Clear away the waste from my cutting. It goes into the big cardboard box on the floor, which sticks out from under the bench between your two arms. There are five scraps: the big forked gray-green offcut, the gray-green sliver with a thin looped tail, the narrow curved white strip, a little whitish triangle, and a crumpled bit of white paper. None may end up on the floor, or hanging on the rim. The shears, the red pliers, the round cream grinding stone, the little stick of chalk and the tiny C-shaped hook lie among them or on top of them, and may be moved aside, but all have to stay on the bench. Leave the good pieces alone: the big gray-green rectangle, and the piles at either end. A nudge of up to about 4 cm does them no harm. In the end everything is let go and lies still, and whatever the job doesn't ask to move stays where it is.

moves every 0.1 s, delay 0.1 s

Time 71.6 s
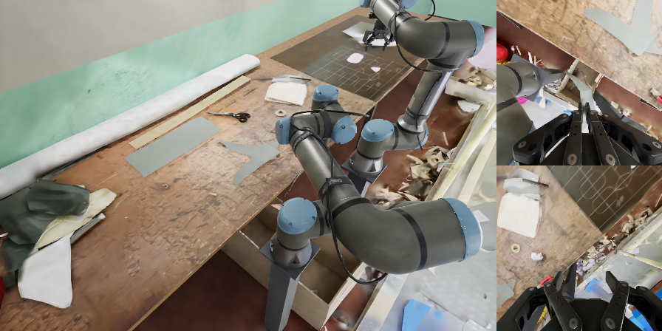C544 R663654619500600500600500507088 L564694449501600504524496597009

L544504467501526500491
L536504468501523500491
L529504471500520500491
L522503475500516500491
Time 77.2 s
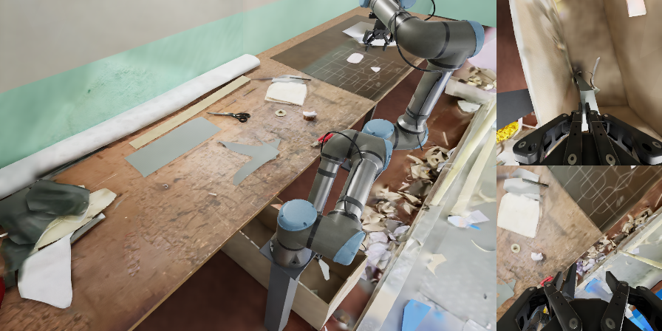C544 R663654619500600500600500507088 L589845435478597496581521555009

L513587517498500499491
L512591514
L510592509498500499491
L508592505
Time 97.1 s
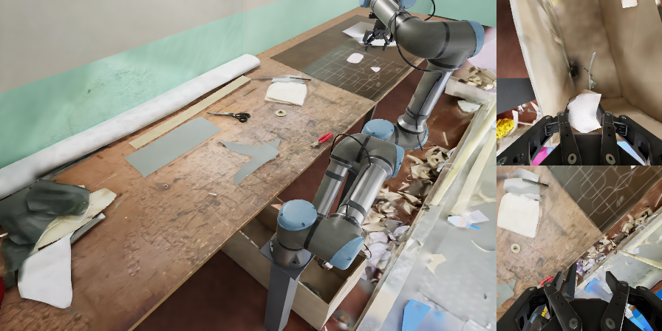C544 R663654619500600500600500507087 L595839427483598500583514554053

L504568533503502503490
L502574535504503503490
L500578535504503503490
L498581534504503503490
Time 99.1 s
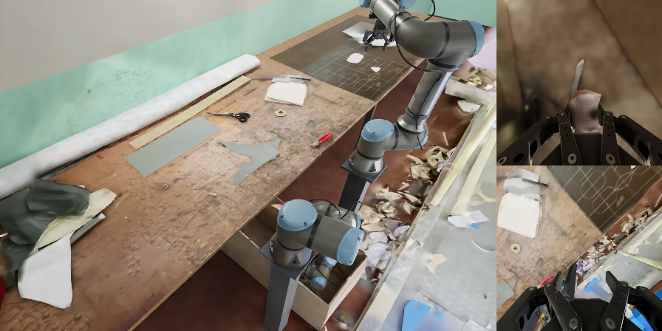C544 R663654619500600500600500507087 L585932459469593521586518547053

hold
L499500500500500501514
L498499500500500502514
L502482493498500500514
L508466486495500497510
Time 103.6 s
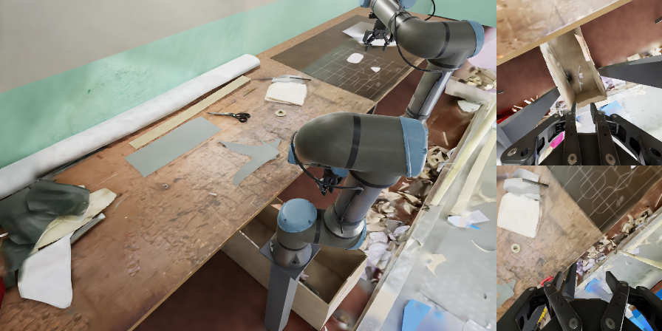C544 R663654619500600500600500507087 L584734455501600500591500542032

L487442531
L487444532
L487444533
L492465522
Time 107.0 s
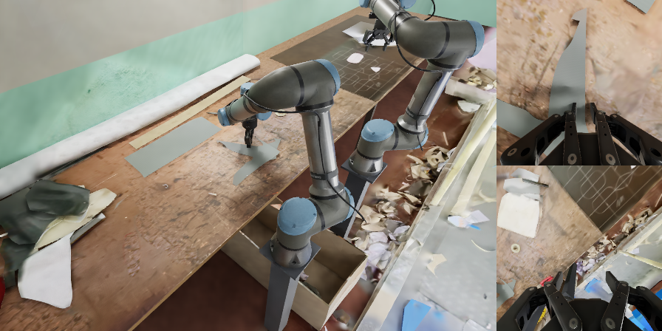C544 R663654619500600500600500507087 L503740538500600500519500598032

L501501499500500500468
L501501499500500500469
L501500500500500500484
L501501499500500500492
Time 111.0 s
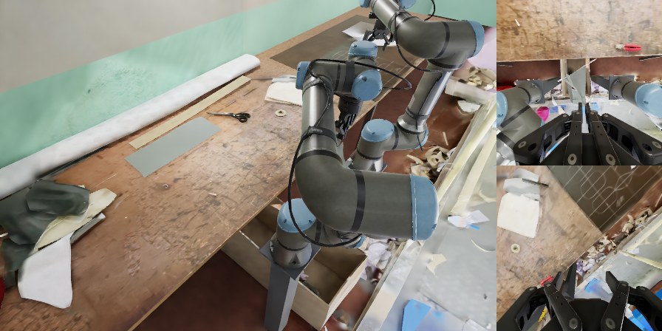C544 R663654619500600500600500507087 L587668448502600503574496567009

L511532442501511499492
L505521465501507499492
L502509485501503500492
L500502497
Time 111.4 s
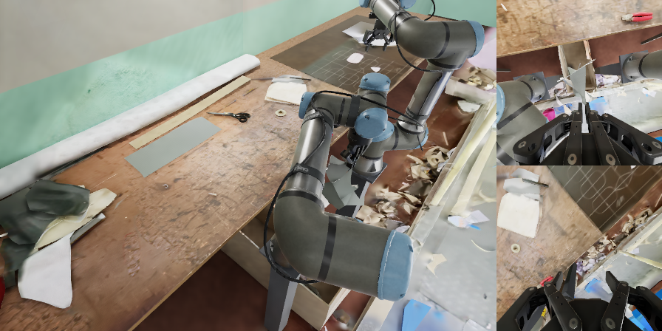C544 R663654619500600500600500507087 L589676432504600504580495559009

hold
hold
hold
L500501502
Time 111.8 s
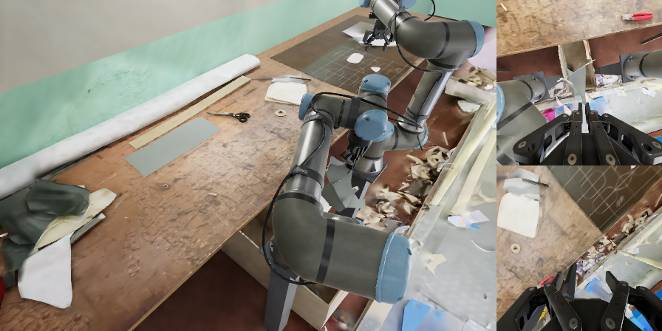C544 R663654619500600500600500507087 L589677432504600504580495560009

L502504507
L503511515499500501492
L505518523
L507525530498500503492
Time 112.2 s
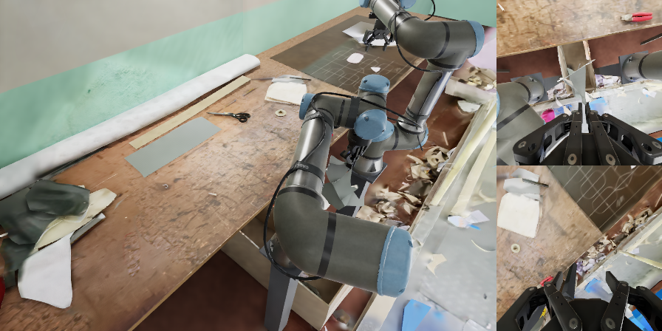C544 R663654619500600500600500507087 L591680437503600503580496560009

L508532535499500503492
L509541538498500504492
L509548539498501503492
L510556538497501504492
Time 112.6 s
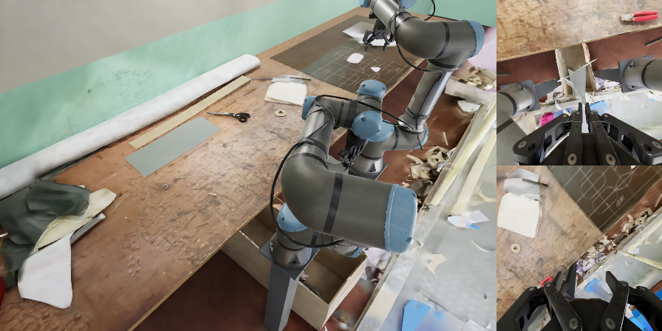C544 R663654619500600500600500507087 L593691449499600502580499560009

L509563537498501504492
L508570533498500505492
L506576528498500505492
L505581520497500505492
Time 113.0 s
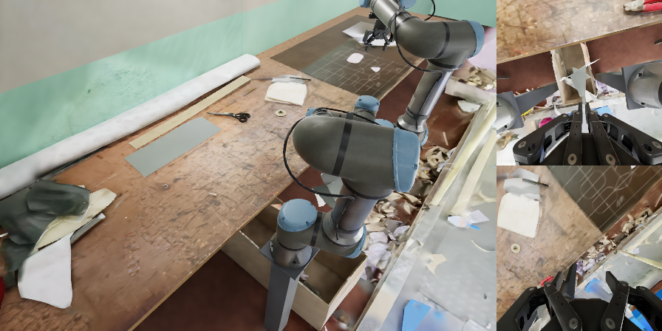C544 R663654619500600500600500507087 L597719463493600499581506559009

L502584513497501505492
L499586505497501505492
L496586498498501505492
L493584490498500505492
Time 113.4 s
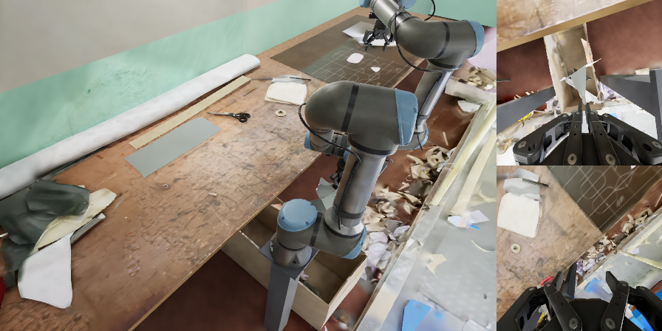C544 R663654619500600500600500507087 L598746467487599496581512558009

L490580482498500506492
L487576476498501506492
L485570471498501505492
L483564467498501505492
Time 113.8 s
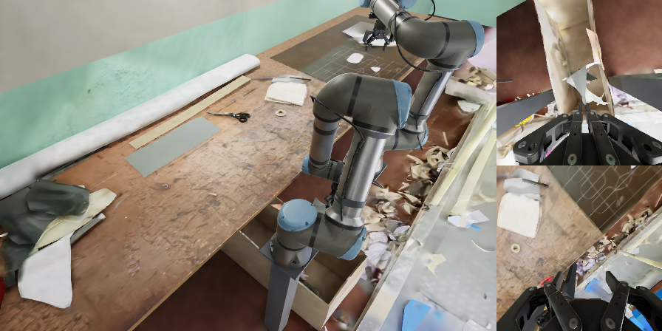C544 R663654619500600500600500507087 L593778459480598494580520557009

L481557464498500505492
L480549464498501505492
L480542464498501504492
L482535466499501503492
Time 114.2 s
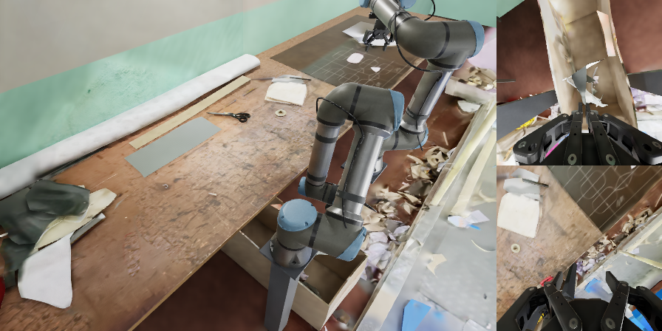C544 R663654619500600500600500507087 L586797446474596492579526555009

L483528468499501503492
L485522473499500503492
L487517478
L491512484500500502492
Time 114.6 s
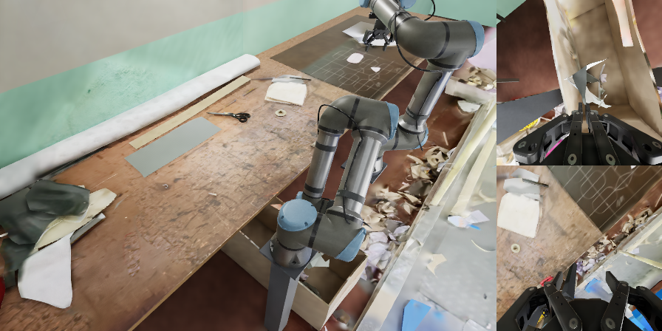C544 R663654619500600500600500507087 L580806436471595491578529555009

L494506489
L498502495
hold
hold
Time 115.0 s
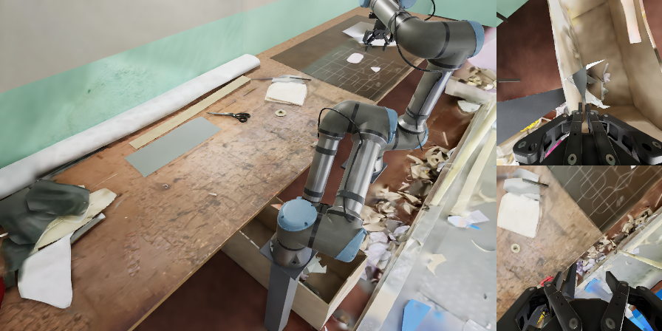C544 R663654619500600500600500507087 L579808433469595492578530555009

hold
hold
hold
hold
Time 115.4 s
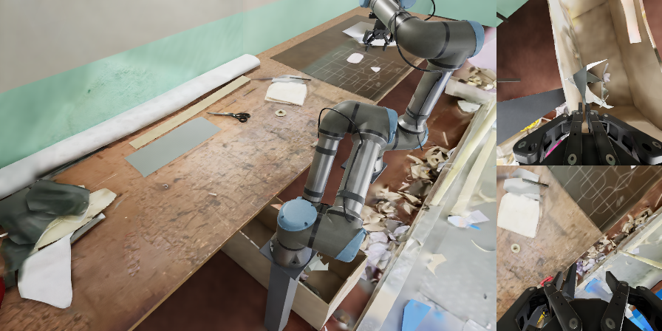C544 R663654619500600500600500507087 L579808433469595492578530555009

hold
hold
hold
hold
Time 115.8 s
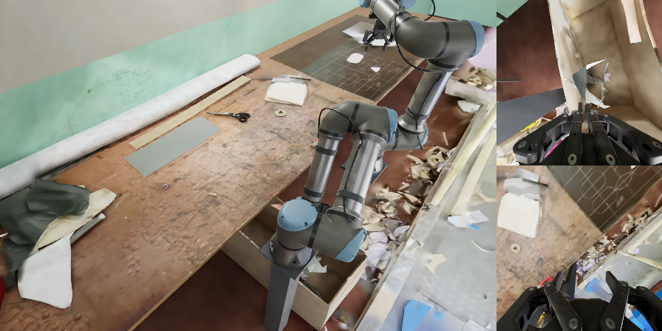C544 R663654619500600500600500507087 L579808433469595492578530555009

hold
hold
hold
hold
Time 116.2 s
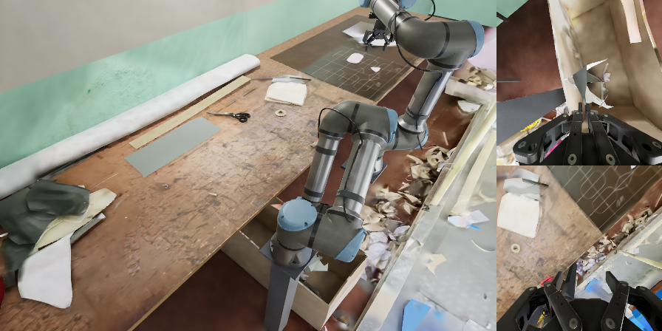C544 R663654619500600500600500507087 L579808433469595492578530555009

hold
hold
hold
hold
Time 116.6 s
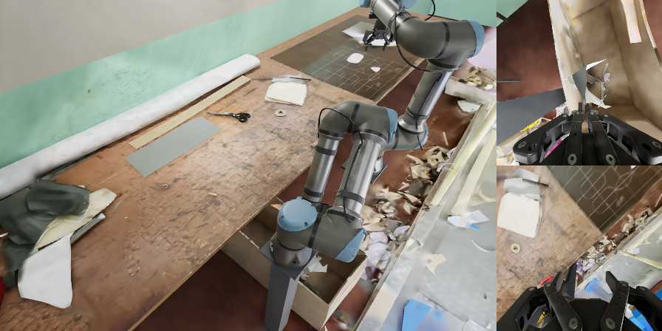C544 R663654619500600500600500507087 L579808433469595492578530555009

hold
hold
hold
hold
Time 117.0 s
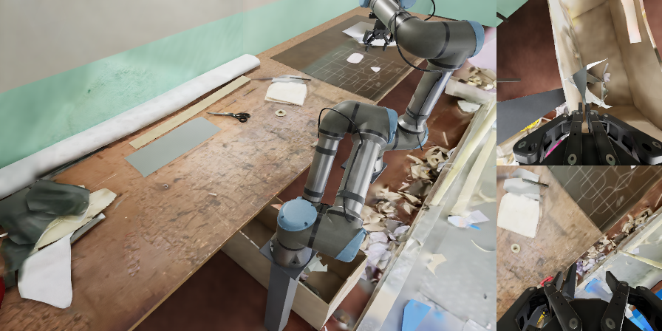C544 R663654619500600500600500507087 L579808433469595492578530555009

hold
hold
hold
hold
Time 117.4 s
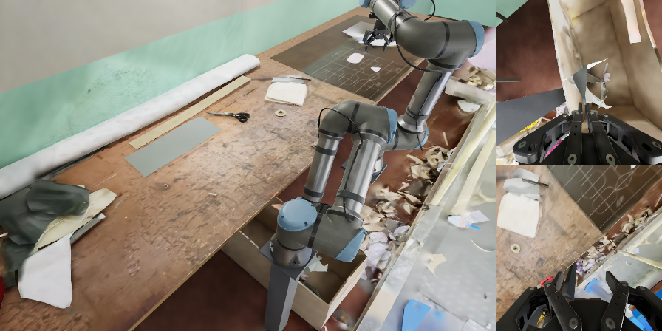C544 R663654619500600500600500507087 L579808433469595492578530555009

hold
hold
hold
hold
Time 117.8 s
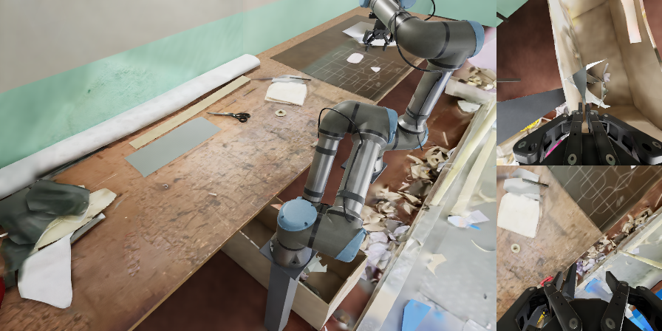C544 R663654619500600500600500507087 L579808433469595492578530555009

hold
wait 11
L501505503
L504520510
L508541519502501502492
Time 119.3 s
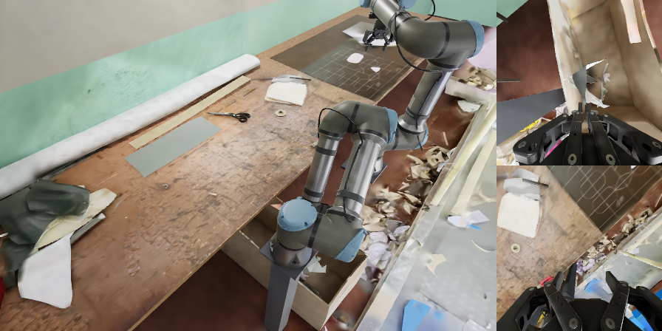C544 R663654619500600500600500507087 L579809434470595492578530555009

L511562526503501503492
L513578527504501503492
L512591525504501503492
L510600518505501504492
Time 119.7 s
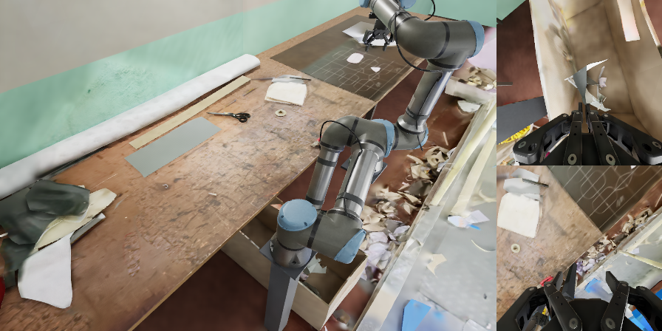C544 R663654619500600500600500507087 L584832443467594496578530555009

L506603511506501504492
L502599502505501503492
L498590496505501503492
L496577492504501502492
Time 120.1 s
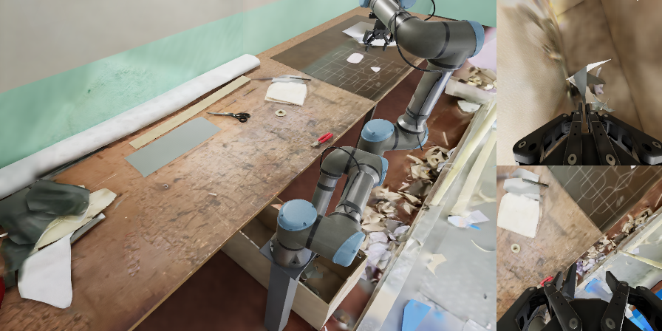C544 R663654619500600500600500507087 L586873447462593503577529556009

L494559490503500502492
L495536492
L497516496
L499503498
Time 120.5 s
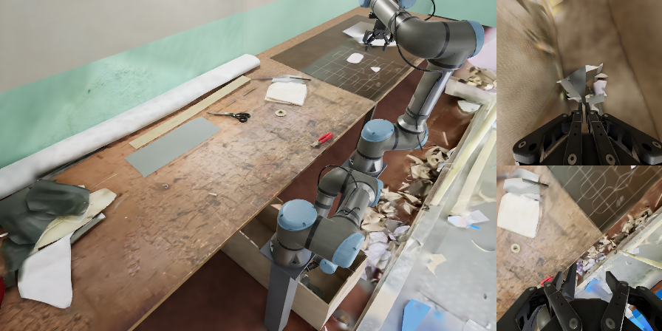C544 R663654619500600500600500507087 L584889444461592506577529557009

hold
hold
hold
L499500501501500500540
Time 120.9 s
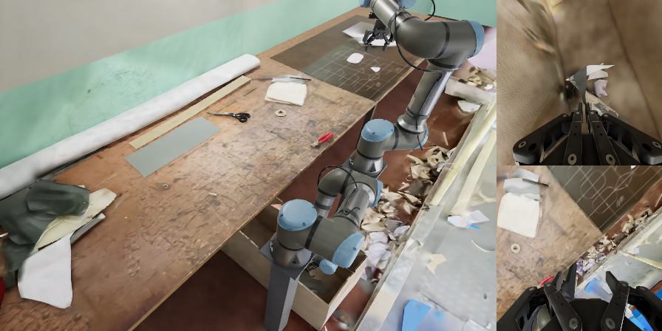C544 R663654619500600500600500507087 L584889444461592506577529557009

L499500501501501500540
L508488494497501495540
L517476486493501489540
L523461484490501484540
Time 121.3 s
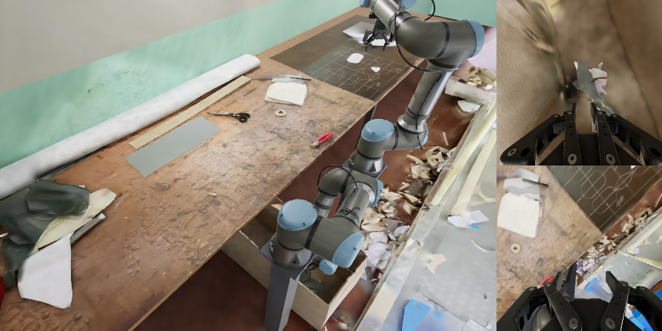C544 R663654619500600500600500507087 L586887442464593504578528555038

L522457487490501482540
L520451490491501483530
L517449492492500484519
L514443495497500490506
